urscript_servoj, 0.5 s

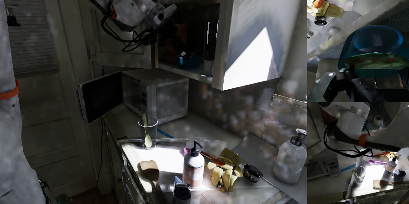R joints -11 9 28 -97 -45 111 91, 669 32 412, 32 -54 -77, 87 50 1, 68. Camera 38 -394 511, 65 66 -38, 71 -71 -3
servoj([-0.1853, 0.1554, 0.4837, -1.6967, -0.7875, 1.9323, 1.5882])
rq_move(59)

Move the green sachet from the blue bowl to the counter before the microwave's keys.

servoj([-0.1643, 0.0884, 0.5020, -1.6828, -0.8237, 1.8477, 1.5734])
rq_move(107)
